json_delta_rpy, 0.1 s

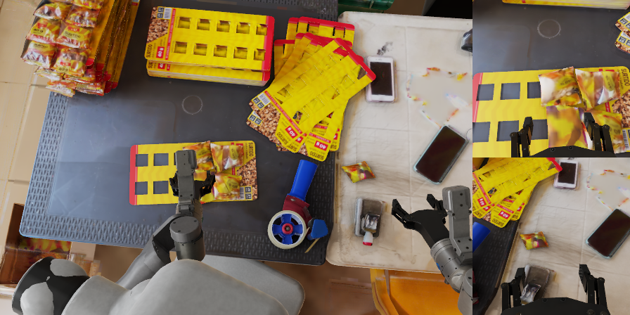R 443 -275 178, 63 42 -65, 56 -83 0, 72. L 301 208 84, 60 33 -73, 49 -87 1, 70. Camera 127 7 1142, 24 11 -96, 43 -90 0

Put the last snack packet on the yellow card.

{"right": {"grip": 1.00}, "left": {"position": {"x": 4.9, "y": 12.6, "z": 5.3}, "rotation": {"roll": 0.3, "pitch": -0.6, "yaw": -4.0}, "grip": 1.00}}
